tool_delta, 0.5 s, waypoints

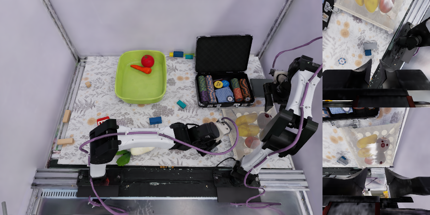R 469 753 437, 0 99 16, 100 0 0, 59. L 183 822 290, 63 74 24, 45 -9 -89, 27. Camera 950, -2 86 51, 100 2 0

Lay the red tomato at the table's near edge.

R506499499501503501501 L469474519514490501501
